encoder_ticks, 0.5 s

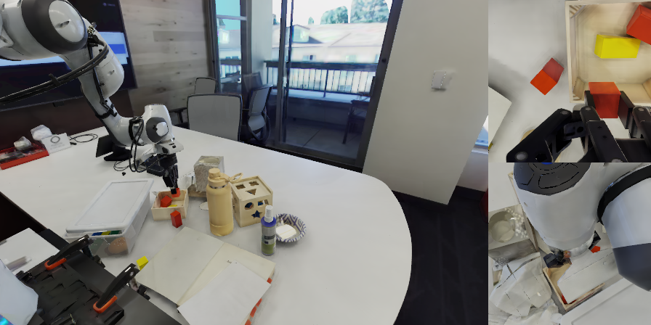R joints 21 47 -7 -105 -4 145 76, 586 133 118, -8 -14 -99, 84 53 -14, 29. Camera 16 -546 658, 77 46 -45, 50 -86 -2
2291,2583,1967,854,2001,3701,2913,29

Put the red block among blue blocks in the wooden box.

2298,2598,1962,866,1992,3709,2930,0
